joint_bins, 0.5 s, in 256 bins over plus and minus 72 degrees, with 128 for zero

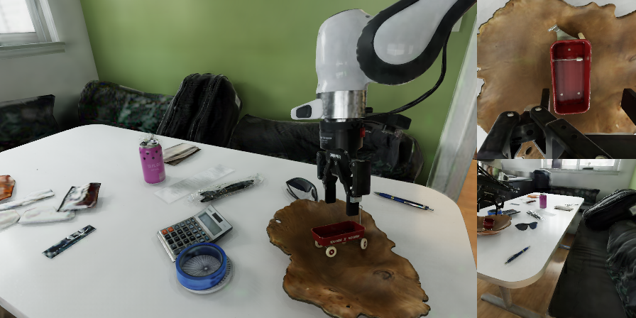R joints -41 31 52 -127 -18 135 -40, 478 130 108, -23 15 -96, -85 45 28, 76. Camera 249 570 433, 70 -57 -43, -64 -77 -2

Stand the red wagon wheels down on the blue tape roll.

128 128 128 128 127 128 128 219
